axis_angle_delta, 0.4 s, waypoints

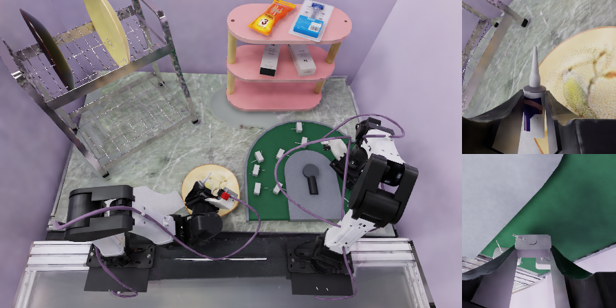R 250 -432 60, -1 1 -100, 68 -73 -2, 38. L 206 73 86, 98 -11 -16, -19 -74 -65, 26. Camera -175 -9 962, 50 -1 -87, 2 -100 3

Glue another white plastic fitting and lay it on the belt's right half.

right position: -0.2 0.0 -0.8; rotation: 0.03 0.94 -0.33 0.3; gripper: 0.0
left position: 0.0 0.0 0.0; rotation: 0.10 -0.48 0.87 0.1; gripper: 0.0
